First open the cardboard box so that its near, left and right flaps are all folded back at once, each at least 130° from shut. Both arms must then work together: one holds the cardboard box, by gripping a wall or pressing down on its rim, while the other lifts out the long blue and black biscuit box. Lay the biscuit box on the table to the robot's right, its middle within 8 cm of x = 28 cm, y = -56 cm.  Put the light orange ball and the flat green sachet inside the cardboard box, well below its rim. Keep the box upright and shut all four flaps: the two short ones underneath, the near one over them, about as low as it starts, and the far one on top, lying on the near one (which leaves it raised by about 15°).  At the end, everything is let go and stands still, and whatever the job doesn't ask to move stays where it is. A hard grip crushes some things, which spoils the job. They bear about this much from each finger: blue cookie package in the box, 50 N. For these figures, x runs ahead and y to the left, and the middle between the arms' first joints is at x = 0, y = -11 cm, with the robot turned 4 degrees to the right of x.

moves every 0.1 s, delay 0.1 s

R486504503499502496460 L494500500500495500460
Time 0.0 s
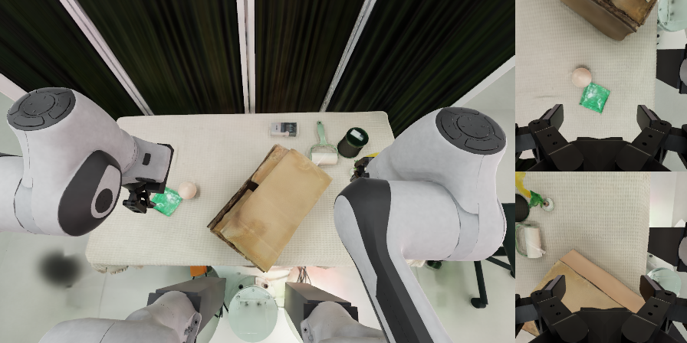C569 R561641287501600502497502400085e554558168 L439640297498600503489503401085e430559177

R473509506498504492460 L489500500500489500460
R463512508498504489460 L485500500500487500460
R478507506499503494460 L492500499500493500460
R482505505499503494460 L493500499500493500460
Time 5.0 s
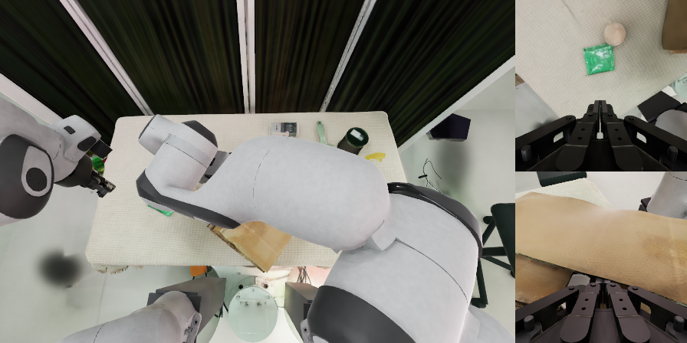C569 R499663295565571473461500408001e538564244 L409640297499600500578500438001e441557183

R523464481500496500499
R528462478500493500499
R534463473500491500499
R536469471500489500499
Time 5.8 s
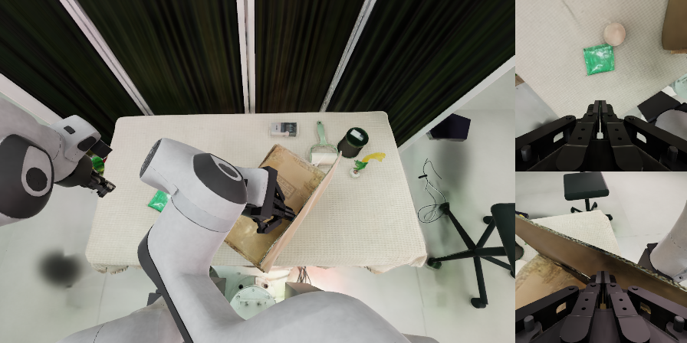C569 R523641277570571489484500401001e545551197 L409640297500600500578500438001e441557183

R517502487500495501499
R521507484499493501499
R531508478501492501499
R519504484501494500499
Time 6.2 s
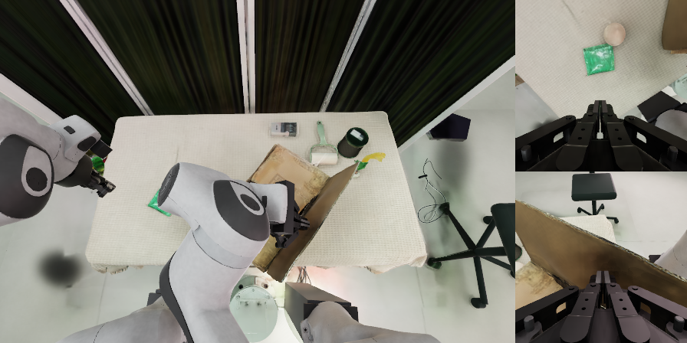C569 R532642270570571495493500400001e548554183 L409640297500600500578500438001e441557183

R515506486500493500499
R519511486499492501499
R526512481501491501499
R508509491502486500499
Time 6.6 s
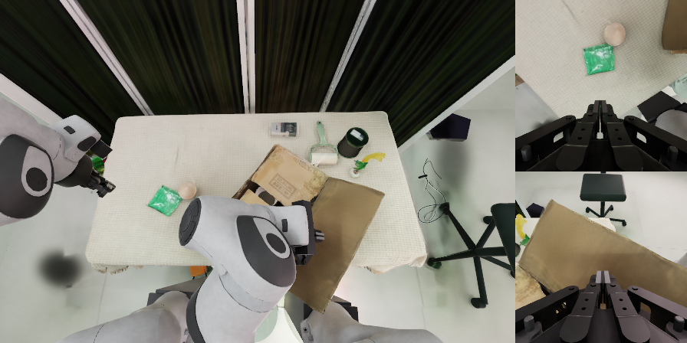C569 R541645263570571502504500400001e554558170 L409640297500600500578500438001e441557183

R486507506500482500499
R473506518500483500499
R472504520500486500499
R473502518500488500499
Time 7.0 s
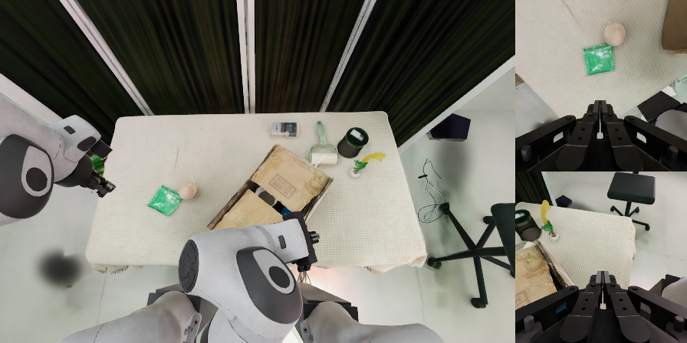C569 R532648268568571520528500404001e557559166 L409640297500600500578500438001e441557183

R473503517500488500499
R472504518500486500499
R474504516500488500499
R475506516500488500499
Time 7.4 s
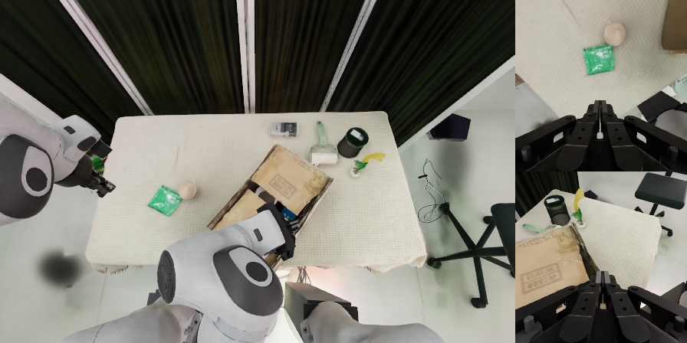C569 R521649275563571532545500411001e555557172 L409640297500600500578500438001e441557183

R473508519500486500499
R477508515501488500499
R480512514500489500499
R480514514500488500499
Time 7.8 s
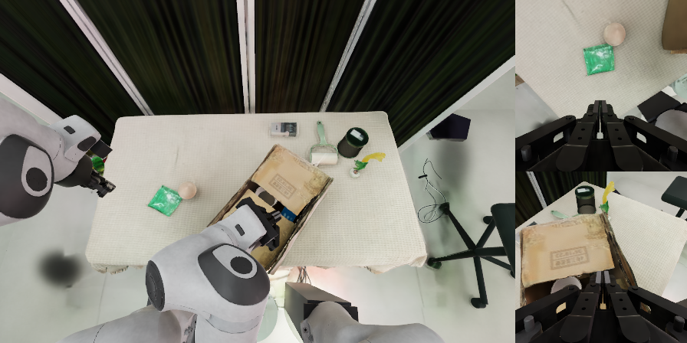C569 R512652281556571543561500421001e552555178 L409640297500600500578500438001e441557183

R480517514500489500499
R490510509501494500499
R491507507501495500499
R491507506500494500499
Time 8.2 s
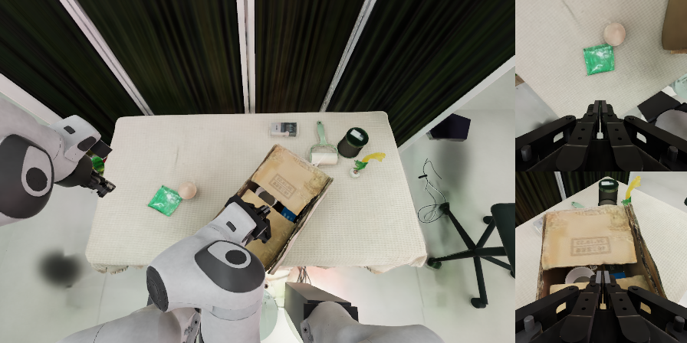C569 R506657285550571549570500429001e550553183 L409640297500600500578500438001e441557183

R490510506500494500499
R493508506500496500499
R494506504501496500499
R494505503500497500499
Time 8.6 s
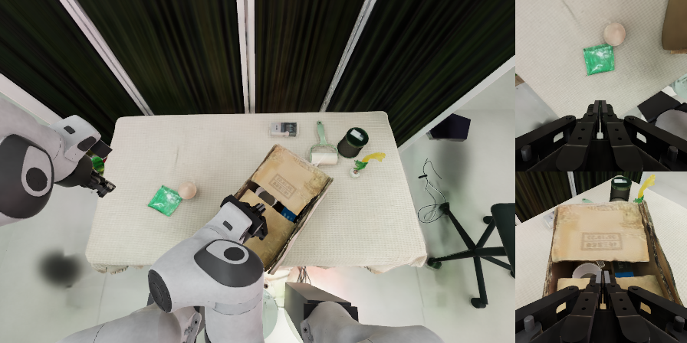C569 R503660287547571553575500434001e549553185 L409640297500600500578500438001e441557183

R495505504500497501499
R494506504500497501499
R494505504501496500499
R497504502
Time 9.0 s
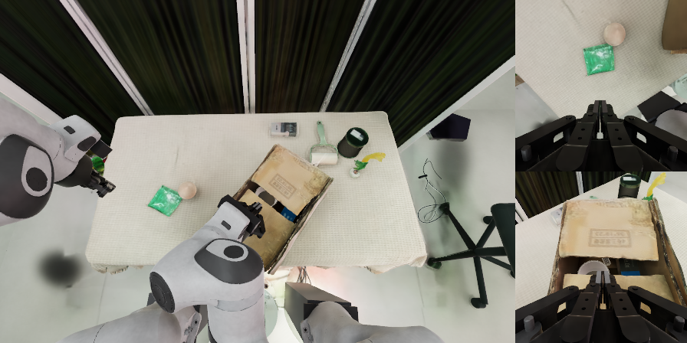C569 R501662288544571555578500438001e548552187 L409640297500600500578500438001e441557183

R499502501
hold
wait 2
R504511507
R510522513
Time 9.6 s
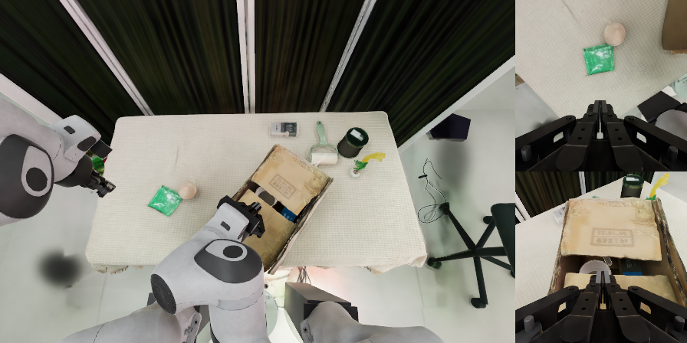C569 R501663289544571556579500438001e547552190 L409640297500600500578500438001e441557183

R513529516
R511526516
R507516512
R506513510
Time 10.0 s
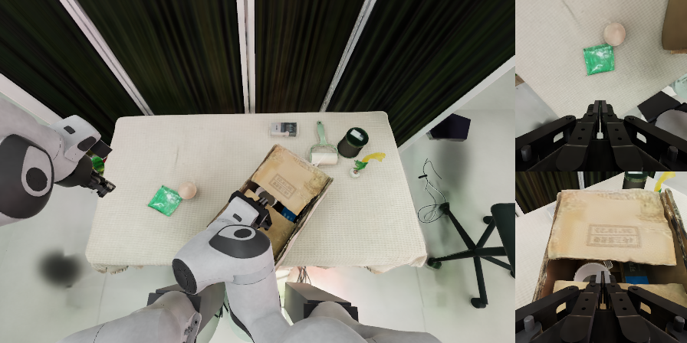C569 R506674295544571555579500438001e544551199 L409640297500600500578500438001e441557183

R505510510
R505511510
R506512510
R506512510
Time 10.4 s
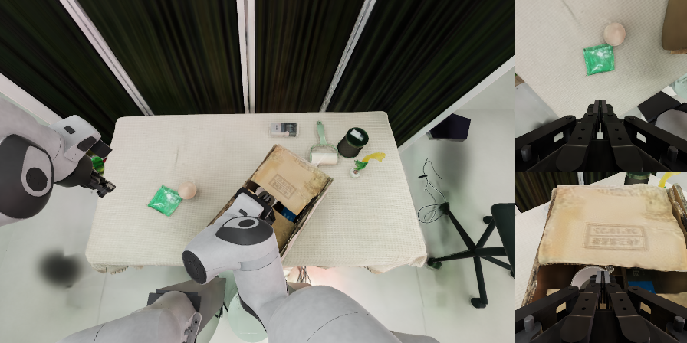C569 R509678299544571555579500438001e543551204 L409640297500600500578500438001e441557183

R504492508
R502472505
R500471501
R503476501
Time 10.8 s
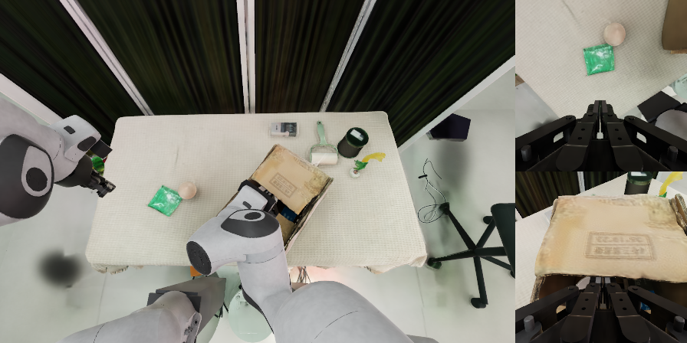C569 R510671302543570557579501439001e544551201 L409640297500600500578500438001e441557183

R508479505
R507472510
R506471510
R510477510
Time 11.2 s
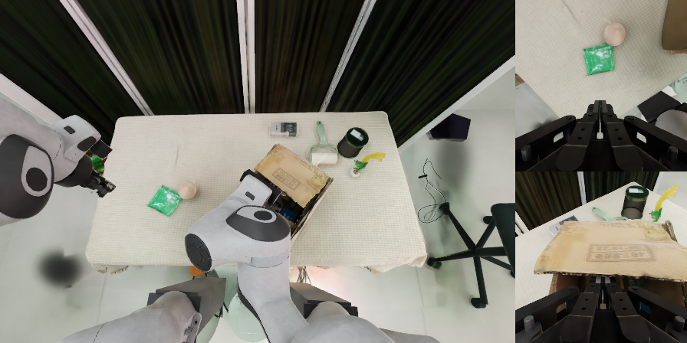C569 R513662304543570556579501438001e546552192 L409640297500600500578500438001e441557183

R514471516
R508479511
R508484511498500501499
R514484516
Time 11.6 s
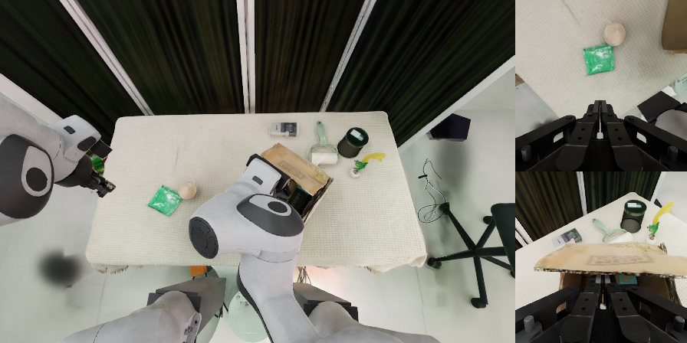C569 R517653309543571555579500438001e548552188 L409640297500600500578500438001e441557183

R519476524498501502499
R511485515
R511492514498500501499
R514492520497499502499
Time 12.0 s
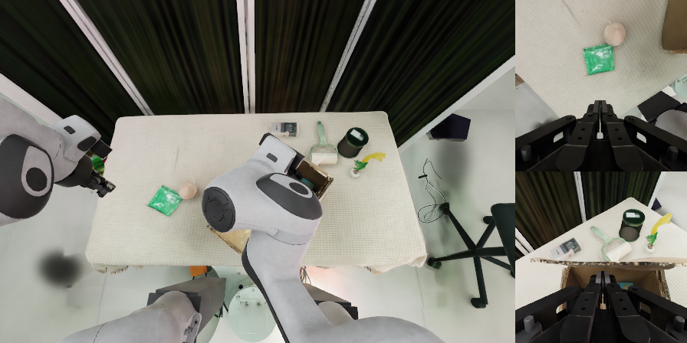C569 R523646317543573554578500438001e549552190 L409640297500600500578500438001e441557183

R522488530497500503499
R514492521
R510500517497500502499
R513502520495499503499
